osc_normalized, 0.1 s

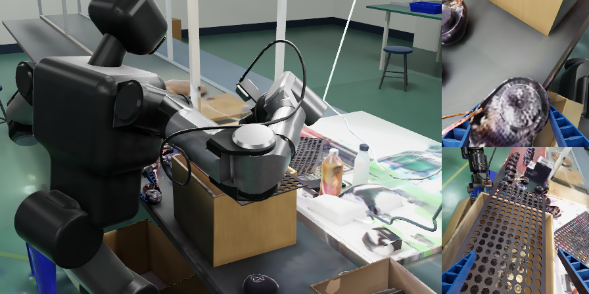R 311 -202 357, 29 78 -55, 94 -14 31, 100. L 295 202 25, 20 -64 -74, -95 -30 0, 79. Camera -689 -1035 844, 68 63 -38, 68 -73 0

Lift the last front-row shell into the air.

[0.000, 0.000, 0.000, 0.000, 0.000, 0.000, -1.00, -0.002, -0.005, 0.046, 0.000, 0.000, 0.000, 0.24]
